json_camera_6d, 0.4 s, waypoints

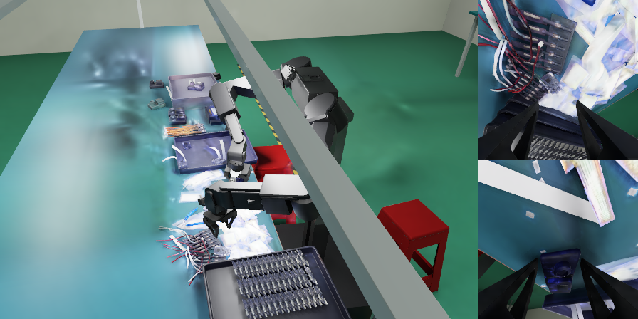R -4 99 1686, 4 71 70, -96 -16 22, 67. L -62 253 1317, 8 86 51, 70 -41 58, 60. Camera 1048, 0 -83 -56
{"right": {"position": [-0.004, 0.099, 1.686], "rotation": [-0.268, 0.685, -0.677, -0.962, -0.158, 0.221], "gripper": 0.067}, "left": {"position": [-0.062, 0.253, 1.317], "rotation": [-0.708, -0.311, 0.634, 0.702, -0.407, 0.584], "gripper": 0.060}}

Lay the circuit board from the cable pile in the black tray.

{"right": {"position": [-0.013, 0.064, 1.647], "rotation": [-0.419, 0.579, -0.699, -0.908, -0.259, 0.330], "gripper": 0.068}, "left": {"position": [-0.064, 0.260, 1.320], "rotation": [-0.757, -0.285, 0.587, 0.648, -0.438, 0.623], "gripper": 0.060}}
